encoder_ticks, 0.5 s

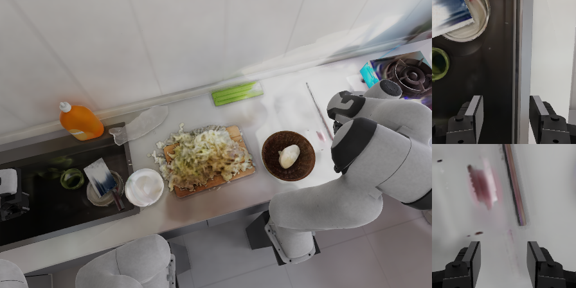R joints -16 -5 -36 -151 -3 146 -80, 269 -605 332, 1 3 -100, -24 -97 -3, 36. L joints 9 -35 33 -143 20 111 74, 270 560 520, 0 0 -100, -100 0 0, 36. Camera -44 32 1372, 36 -11 -93, -28 -96 0
1869,1990,1641,328,2016,3712,1136,36,2146,1649,2423,418,2275,3316,2889,36

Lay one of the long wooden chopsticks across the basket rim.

1804,2211,1645,500,2221,3718,895,36,2146,1649,2423,418,2275,3316,2889,36
